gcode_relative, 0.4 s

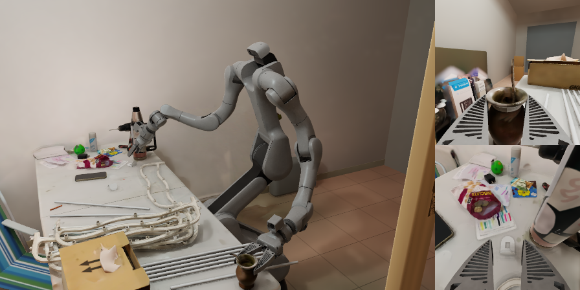R 407 -588 88, 40 -50 -76, -78 -63 0, 62. L 145 630 89, 87 48 -13, 49 -87 1, 76. Base. Camera 578 1659 941, -28 -90 -34, -95 30 0

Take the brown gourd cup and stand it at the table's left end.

T1 G91 G1 X-0.1 Y-0.3 Z0.3 A0.0 B0.0 C0.0 S62.1
T2 G91 G1 X0.4 Y-0.5 Z-1.1 A0.0 B0.1 C0.3 S99.5
